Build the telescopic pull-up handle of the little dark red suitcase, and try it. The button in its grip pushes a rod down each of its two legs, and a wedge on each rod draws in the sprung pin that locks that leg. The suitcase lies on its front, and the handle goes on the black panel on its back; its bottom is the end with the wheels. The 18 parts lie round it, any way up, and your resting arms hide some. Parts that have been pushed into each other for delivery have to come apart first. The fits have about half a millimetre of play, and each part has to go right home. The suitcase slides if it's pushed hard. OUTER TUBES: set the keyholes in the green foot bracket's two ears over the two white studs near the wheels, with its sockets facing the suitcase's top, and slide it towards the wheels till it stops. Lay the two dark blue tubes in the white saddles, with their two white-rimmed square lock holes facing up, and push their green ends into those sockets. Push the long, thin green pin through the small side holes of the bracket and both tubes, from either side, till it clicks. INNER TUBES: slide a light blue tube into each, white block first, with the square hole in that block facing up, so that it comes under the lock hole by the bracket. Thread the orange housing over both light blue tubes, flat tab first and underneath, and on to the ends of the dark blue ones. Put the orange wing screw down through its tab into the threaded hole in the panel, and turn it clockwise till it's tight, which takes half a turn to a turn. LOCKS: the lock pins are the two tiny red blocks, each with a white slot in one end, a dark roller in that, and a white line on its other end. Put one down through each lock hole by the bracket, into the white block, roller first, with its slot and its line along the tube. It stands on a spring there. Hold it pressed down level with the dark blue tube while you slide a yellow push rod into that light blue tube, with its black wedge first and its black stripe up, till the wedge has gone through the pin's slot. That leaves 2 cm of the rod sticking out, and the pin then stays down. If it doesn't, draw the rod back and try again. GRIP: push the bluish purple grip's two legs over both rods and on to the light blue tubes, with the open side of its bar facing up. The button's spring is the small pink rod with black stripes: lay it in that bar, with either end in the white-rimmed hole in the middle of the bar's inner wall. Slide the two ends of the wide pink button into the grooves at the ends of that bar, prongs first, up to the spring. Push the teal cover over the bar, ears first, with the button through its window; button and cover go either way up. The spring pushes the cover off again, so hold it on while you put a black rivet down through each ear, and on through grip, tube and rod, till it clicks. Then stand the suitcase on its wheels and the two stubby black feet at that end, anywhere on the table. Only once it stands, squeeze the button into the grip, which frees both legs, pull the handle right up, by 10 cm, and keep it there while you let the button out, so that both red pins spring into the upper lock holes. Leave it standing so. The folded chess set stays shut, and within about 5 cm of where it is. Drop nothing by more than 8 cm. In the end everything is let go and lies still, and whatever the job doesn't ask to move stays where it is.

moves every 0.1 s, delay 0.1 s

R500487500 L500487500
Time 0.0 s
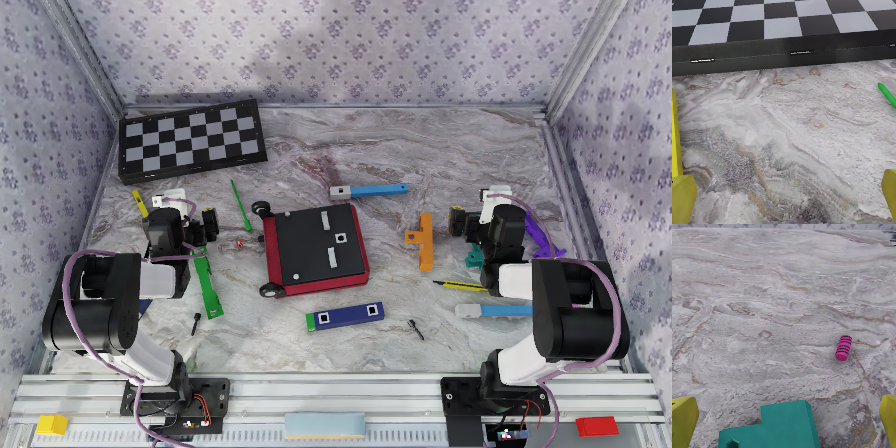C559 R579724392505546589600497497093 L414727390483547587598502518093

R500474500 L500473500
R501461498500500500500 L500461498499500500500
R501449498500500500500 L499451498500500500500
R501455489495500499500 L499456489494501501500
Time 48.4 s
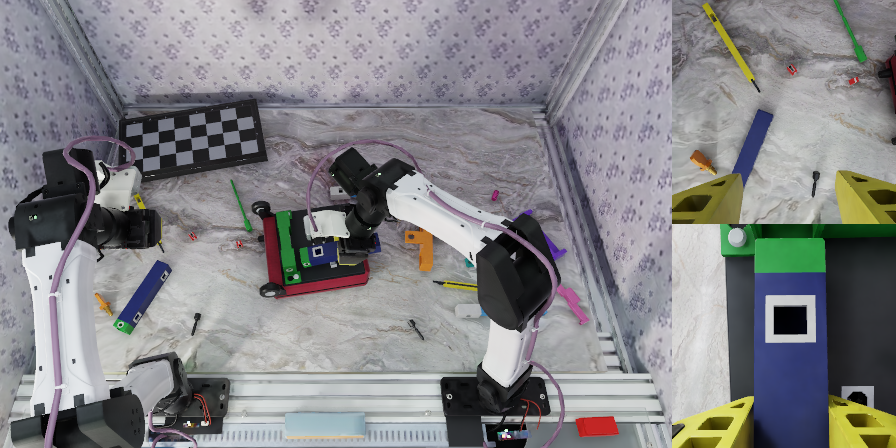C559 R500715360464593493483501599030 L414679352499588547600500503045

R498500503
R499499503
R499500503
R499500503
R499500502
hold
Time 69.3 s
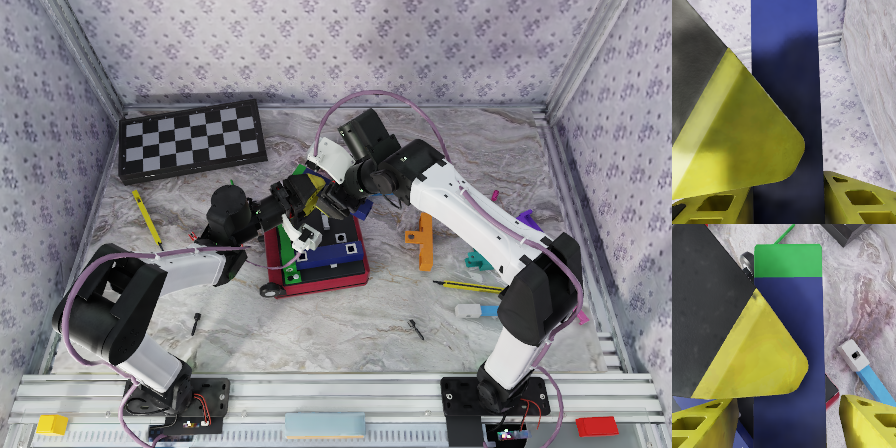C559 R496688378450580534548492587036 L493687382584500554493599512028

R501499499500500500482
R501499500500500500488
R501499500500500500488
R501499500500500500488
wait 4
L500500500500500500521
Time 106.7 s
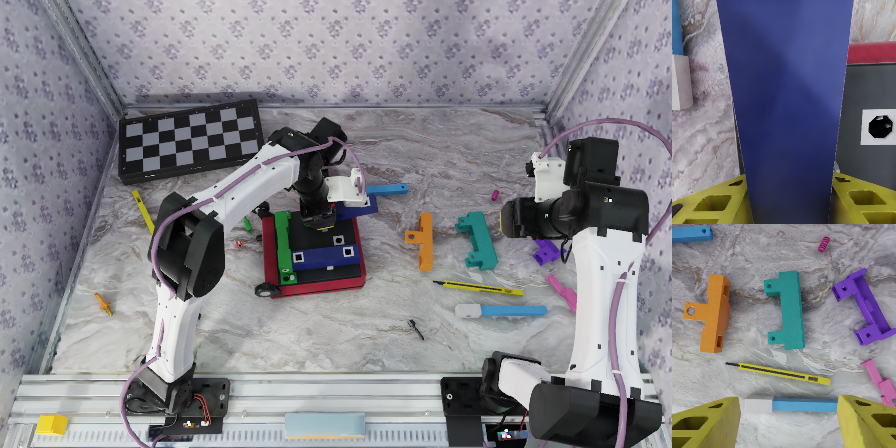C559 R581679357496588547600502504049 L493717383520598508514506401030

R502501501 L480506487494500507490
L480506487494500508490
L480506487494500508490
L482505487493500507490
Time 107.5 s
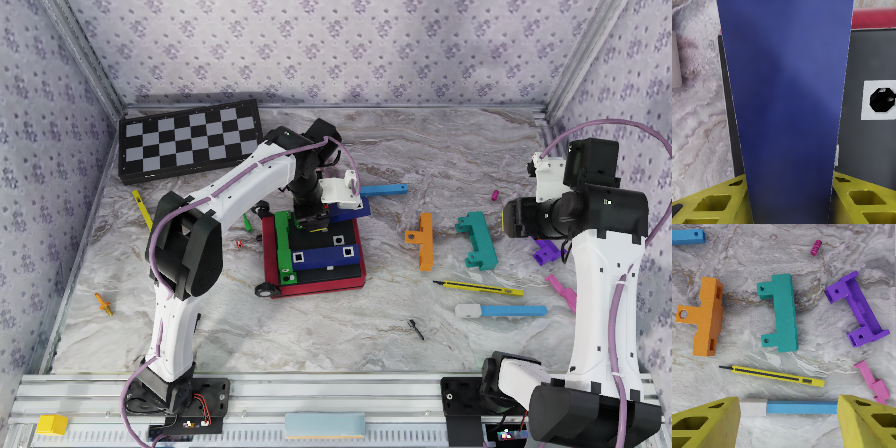C559 R582679357499588547600500503049 L489718382517598506514503401030

L497502492497501502490
L498502493497500502490
L499501494
L500501496
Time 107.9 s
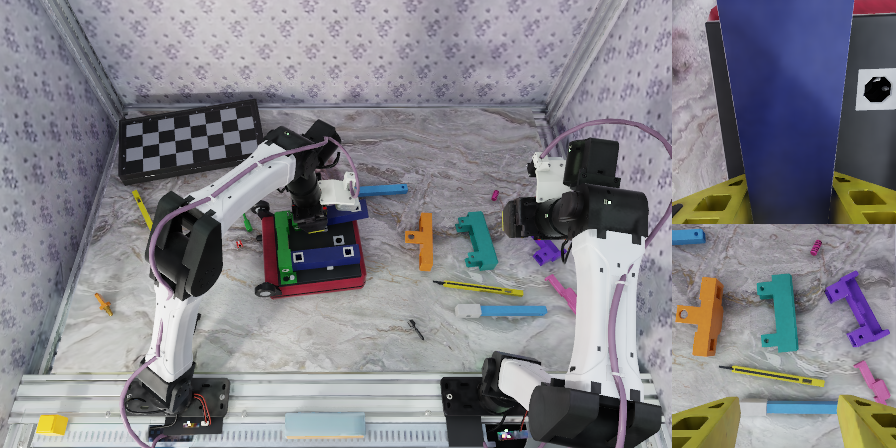C559 R582679357499588547600500503049 L487719380514599503514502401030

L505498501
L506498501
L505498502
L504498502
L504498502
L504498502
L504498502
L504498502
L504498502
L501497501
L498497501
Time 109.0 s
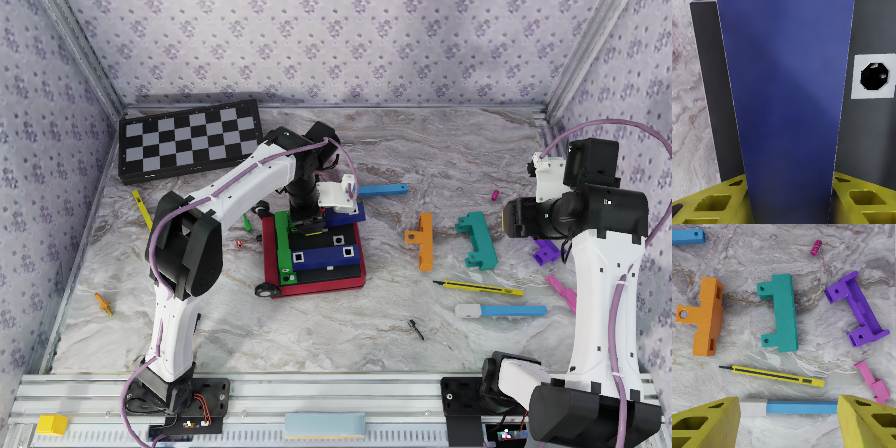C559 R582679357499588547600500503049 L487719380512599502514501401030

L498497501
L500497500
L500497500
L500497500
L500497500
L500497500
L500497500
L500498500
L500498500
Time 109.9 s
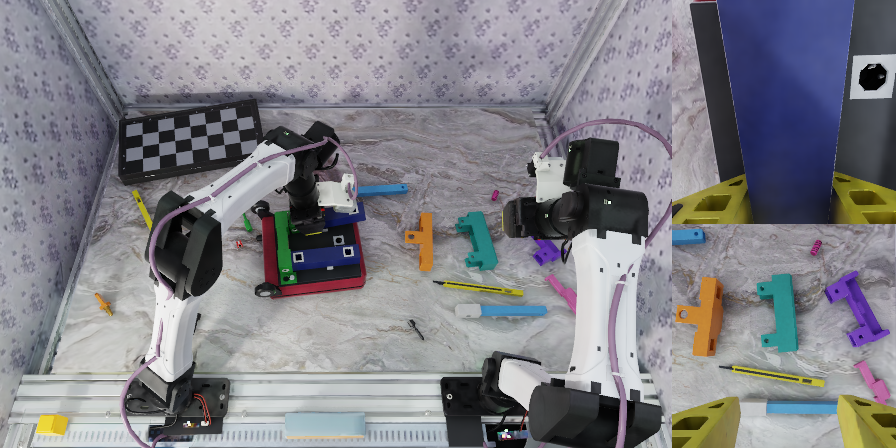C559 R582679357499588547600500503049 L487719380513599502514500401030

L500498500
L500498500
L499498500
L499498500
L500498500
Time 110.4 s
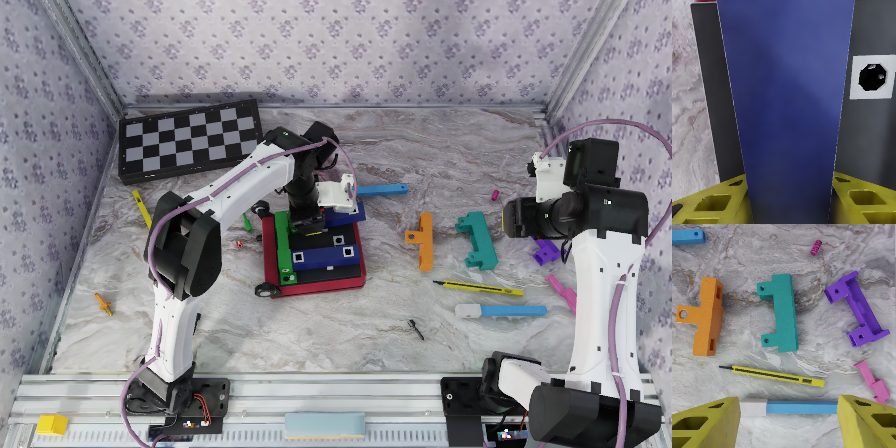C559 R582679357499588547600500503049 L487719380513599502514500401030

L500498500
hold
L498498501
L496498501
L493498501
L492498501
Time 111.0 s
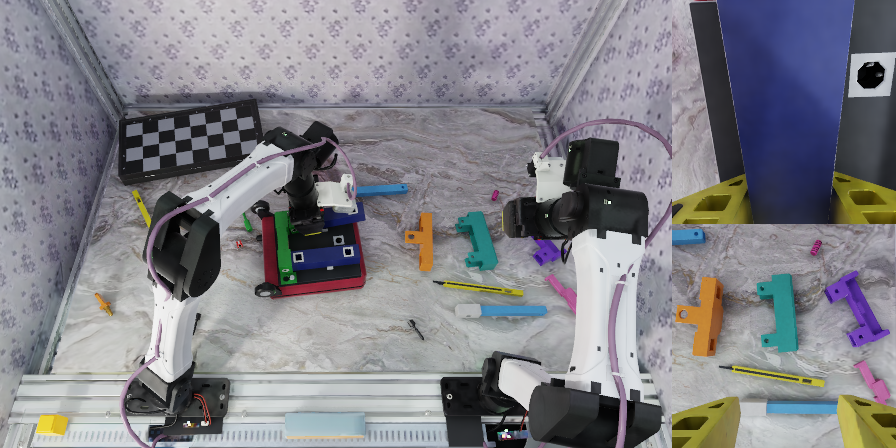C559 R582679357499588547600500503049 L486718379514599502514500401030

L491499502
L489499504
L489499505
L489500505
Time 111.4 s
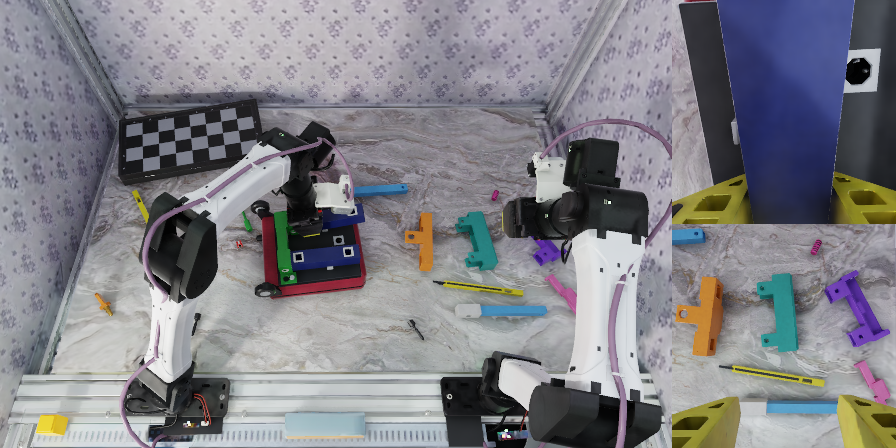C559 R582679357499588547600500503049 L486718378517599501512499401030

L489500506501498503490
L489500506501498503490
L489500506501498503490
L489500506502498503490
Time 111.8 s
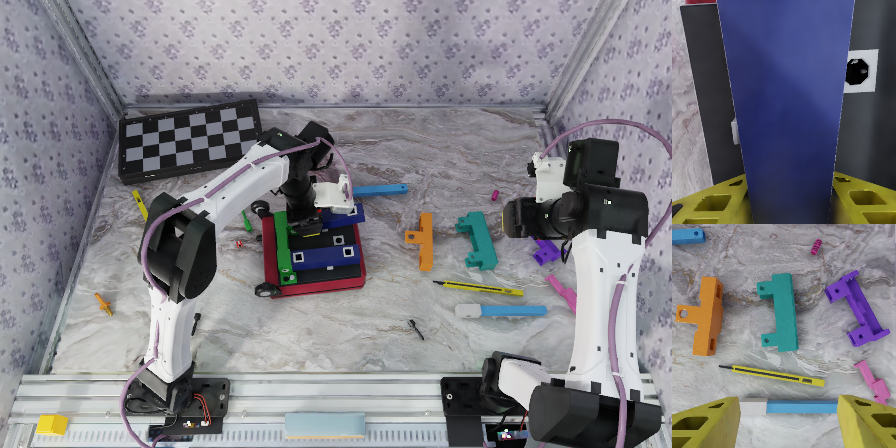C559 R582679357499588547600500503049 L486718378517598501512498401030

L490500505502498504490
L490500505502498504490
L490500505502498504490
L491500504502499504490
L491500504502499503490
L491500504502499503490
L492501503501499503490
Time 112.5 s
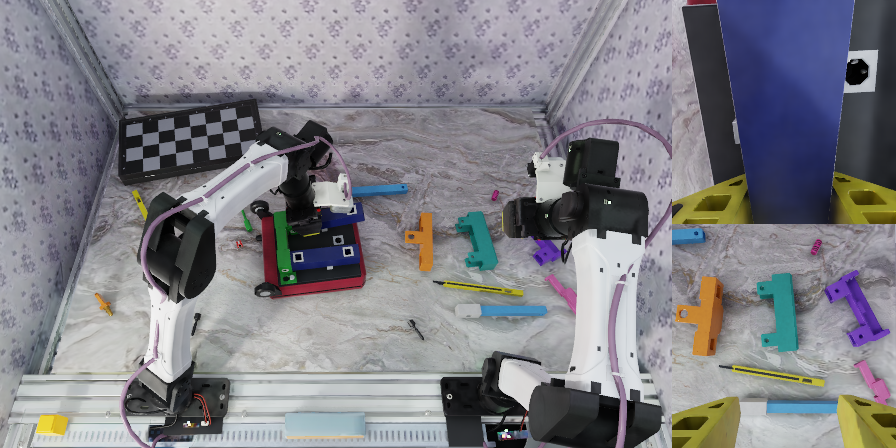C559 R582679357499588547600500503049 L486718379518598501513498401030

L495501502
L497502501
L498502500
L498502500
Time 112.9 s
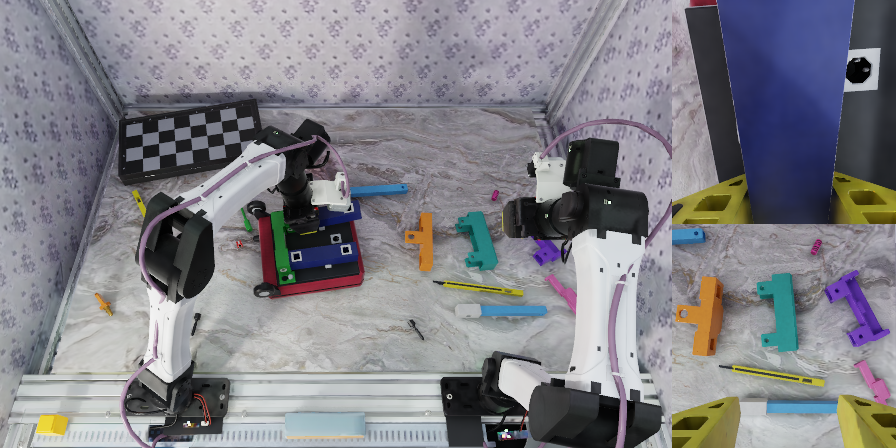C559 R582679357499588547600500503049 L484718380516599502514500401030

L501501498
L510500498500501497490
L510500498500501497490
L509501498499501499490
L508502498499501501490
L506503499499500503490
L503504501498499506490
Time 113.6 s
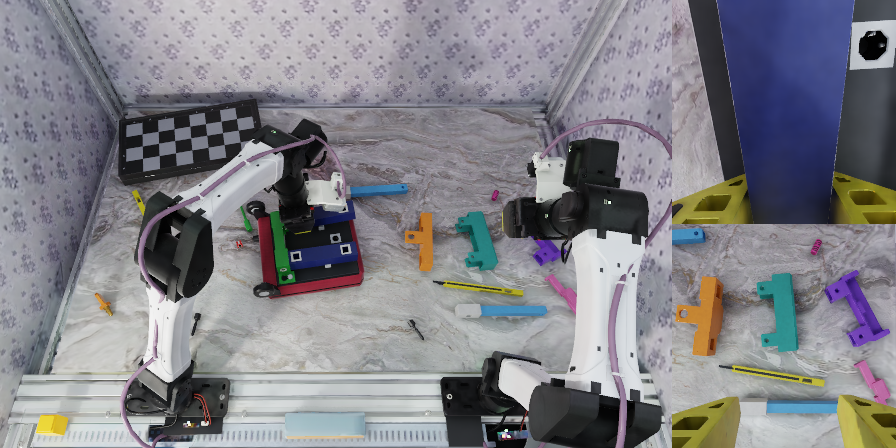C559 R582679357499588547600500503049 L481718380512599503515501401030

L502504501498498507490
L500505502498498508490
L498504503498497506490
L496505503498497506490
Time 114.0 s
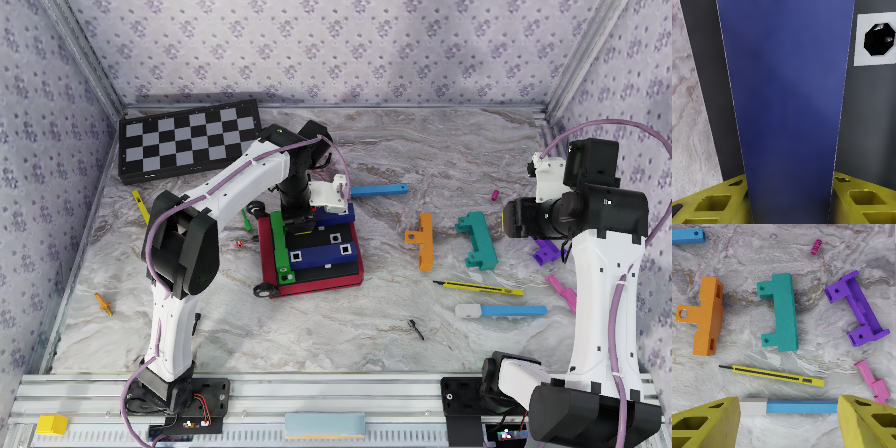C559 R582679357499588547600500503049 L481719380505600501515500401030

L494504501498498505490
L491504500499498504490
L487504499499498505490
L484505499498498505490
L484505499498498505490
L485505498498499505490
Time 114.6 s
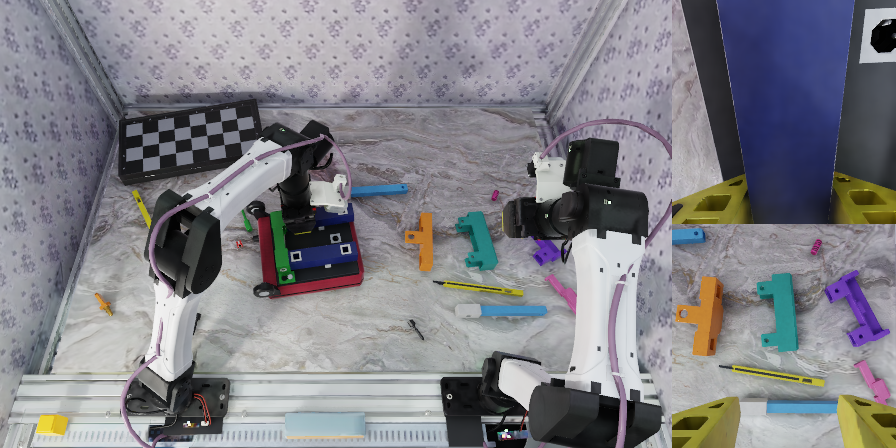C559 R582679357499588547600500503049 L480719380504600501516500401030

L488504499499499504490
L495503500
L494503500
L494503500
L495503500
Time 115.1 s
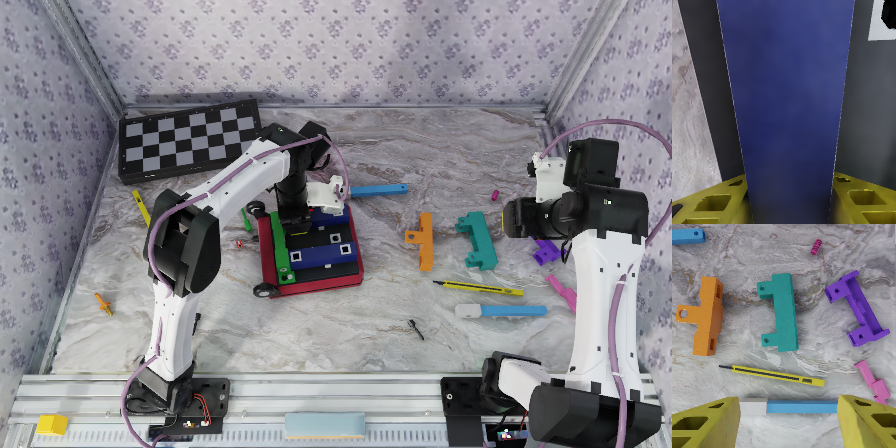C559 R582679357499588547600500503049 L478719380501600500517500401030

L495503500
L495503500
L495503500
L495503500
L495502500
L496502500
L496502500
L496502500
L496502500
L498501500
L500500500500500500490
L500500500500500500523
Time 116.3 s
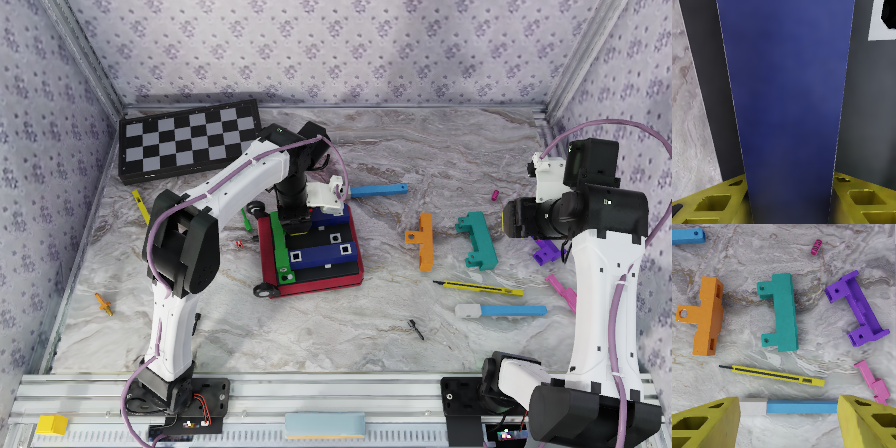C559 R582679357499588547600500503049 L478719380501600501517500401030

L500500500500500501523
L503500499500500499516
L514498498500502496500
L514498497500502496500
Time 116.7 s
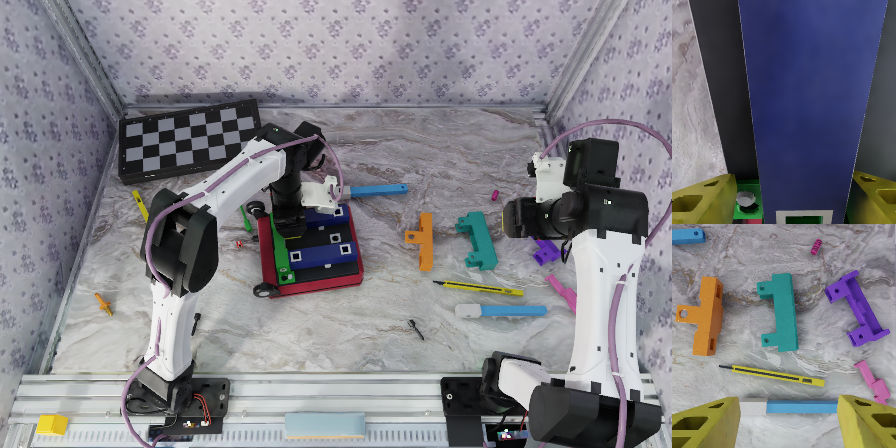C559 R582679357499588547600500503049 L474720380497600500518501402051

L514498497500502496500
L513484497500502496500
L512469497500501496500
L511460503501494495484
L511459509502487494484
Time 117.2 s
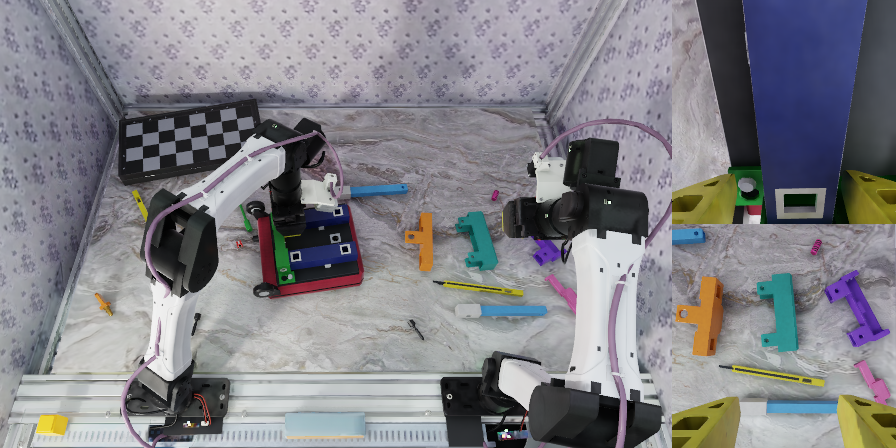C559 R582679357499588547600500503049 L474716381498600501518501402048

L508470515502474493491
L506482520501464492500
L500493525500457491500
L497496528500453491500
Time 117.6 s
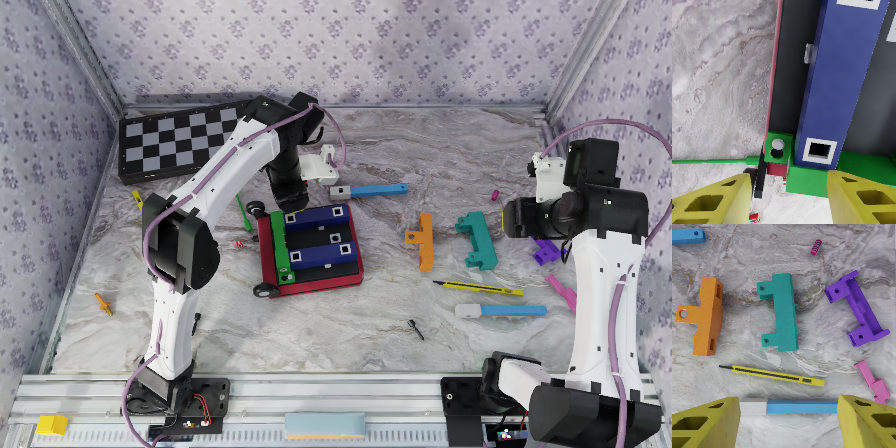C559 R582679357499588547600500503049 L475704386501600507538506408036

L494497529501452490500
L493498530501451489500
L488503529500451490500
L485507529500451490500
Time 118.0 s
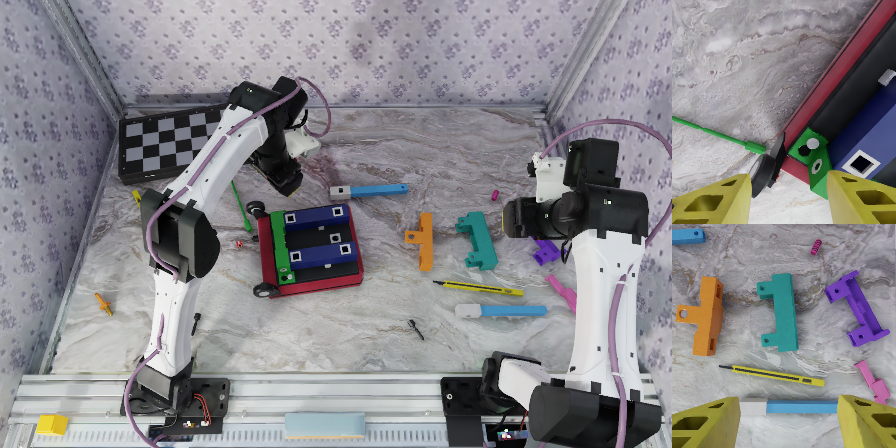C559 R582679357499588547600500503049 L467703395501600510579505439036

L481514528499451490500
L478518527498451491500
L474526528497451492500
L471533528496451492500
